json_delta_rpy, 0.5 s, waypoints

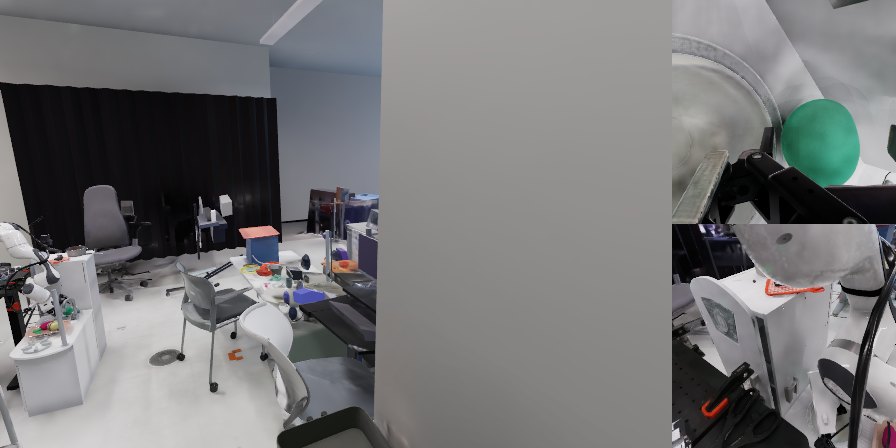R 571 -174 -328, 27 62 -74, 48 58 66, 81. Camera 1527 -2984 790, 36 91 -22, 93 -36 0

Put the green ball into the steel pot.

{"arm": {"position": {"x": 17.7, "y": 3.9, "z": -25.9}, "rotation": {"roll": -1.3, "pitch": -1.1, "yaw": -1.5}, "grip": 0.91}}
